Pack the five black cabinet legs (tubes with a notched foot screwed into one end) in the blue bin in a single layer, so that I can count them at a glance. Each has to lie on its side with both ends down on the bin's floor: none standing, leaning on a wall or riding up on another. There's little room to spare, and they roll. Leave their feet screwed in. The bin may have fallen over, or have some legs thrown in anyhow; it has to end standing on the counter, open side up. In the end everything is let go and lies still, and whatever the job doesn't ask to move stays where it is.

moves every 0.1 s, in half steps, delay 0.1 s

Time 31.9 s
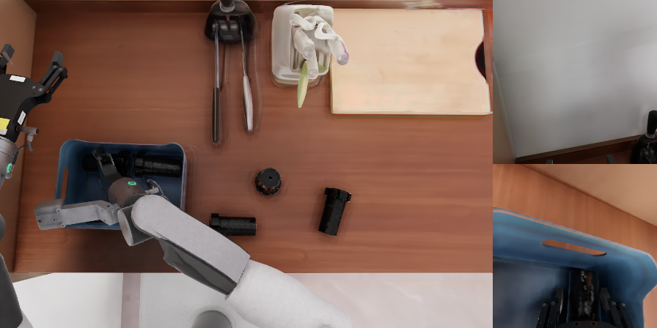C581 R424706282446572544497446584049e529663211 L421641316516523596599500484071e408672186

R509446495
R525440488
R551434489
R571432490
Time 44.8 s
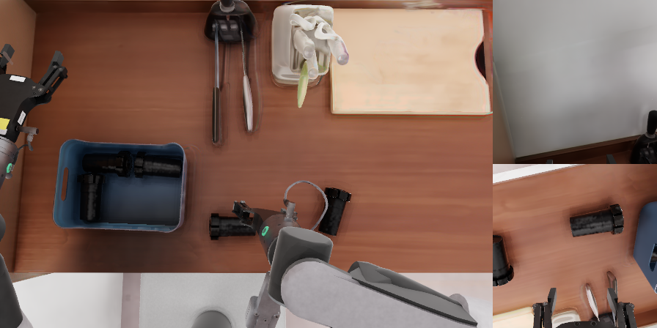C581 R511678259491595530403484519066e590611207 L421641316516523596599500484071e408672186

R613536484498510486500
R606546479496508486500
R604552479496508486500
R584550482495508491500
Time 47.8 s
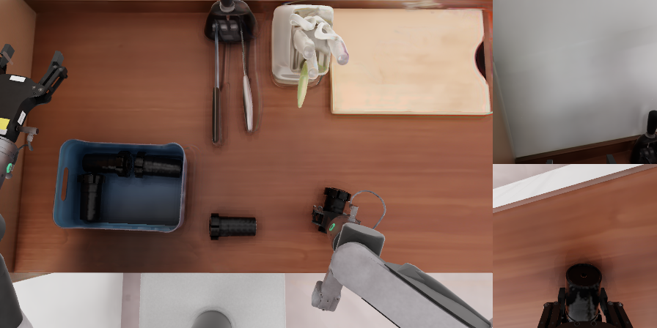C581 R545709258508596527404501527042e596613194 L421641316516523596599500484071e408672186

R479430507
R461422510502498500490
R433428512502494500490
R417438514504492497490
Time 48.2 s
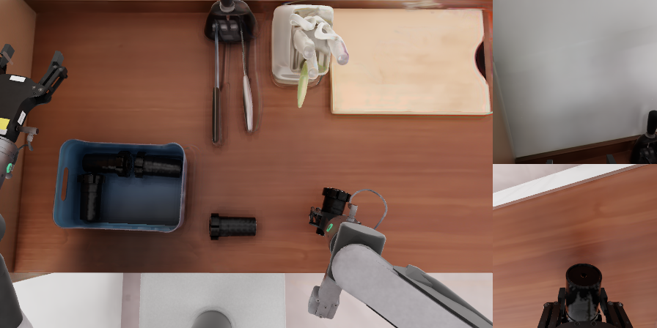C581 R539696257510596525404502527042e595611197 L421641316516523596599500484071e408672186

R409450513504492497490
R407458511502492500490
R409460511502492498490
R413458516503492495490
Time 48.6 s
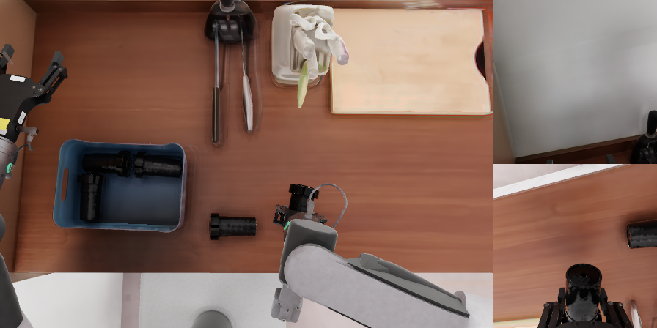C581 R523689258509596525403503524042e588609210 L421641316516523596599500484071e408672186

R409460517503492493490
R407464515503492493490e409430584
R401466516503490493490
R399468516503492495490
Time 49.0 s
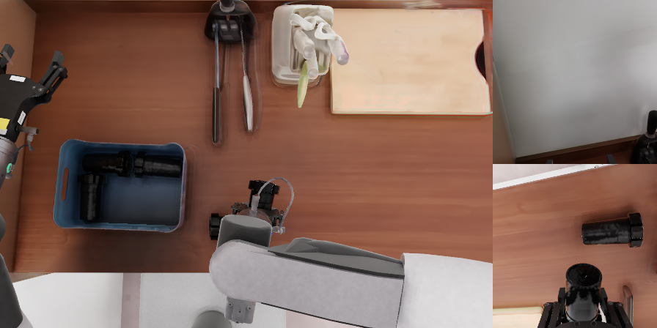C581 R502682260512596525402507519042e570595229 L421641316516523596599500484071e408672186

R397474513501492496490
R395476511501492496490e385452545
R395480511501492496490e382458535
R397482515503492493490
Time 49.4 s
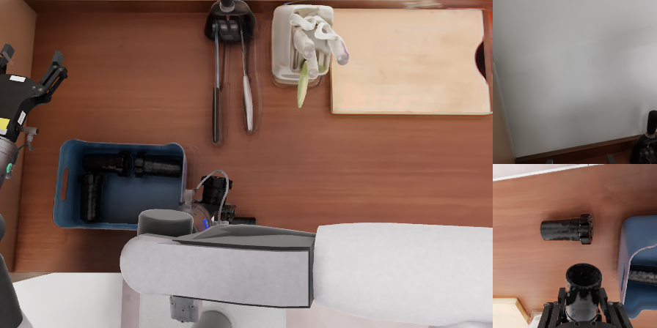C581 R484678260513596525402510515042e551589238 L421641316516523596599500484071e408672186

R399490512501494496490
R398496507499494496490
R416504504499494496490e403484500
R432506504502494498490e418482494
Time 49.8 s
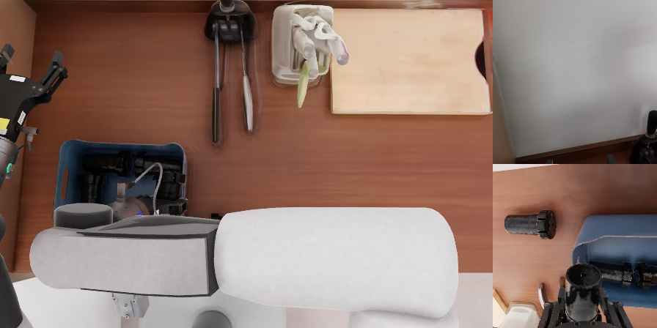C581 R464677262515596525401513511042e530586242 L421641316516523596599500484071e408672186

R467502507
R488498504
R501498504
hold
